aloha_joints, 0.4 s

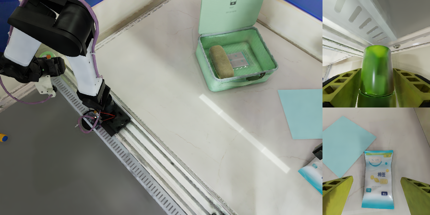R joints -7 86 42 -5 0 1, 377 -352 72, 65 -8 -76, -12 -99 0, 92. L joints 124 82 34 -27 43 -113, -40 572 53, 45 54 -71, -78 63 -2, 55. Camera -89 -55 692, 31 30 -90, 71 -70 1
[2.169, 1.439, 0.590, -0.469, 0.750, -1.967, 0.60, -0.114, 1.500, 0.729, -0.079, 0.000, 0.010, 0.99]

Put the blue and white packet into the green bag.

[2.085, 1.288, 0.671, -0.717, 0.705, -1.863, 0.55, -0.127, 1.665, 0.654, 0.157, 0.004, 0.014, 1.00]
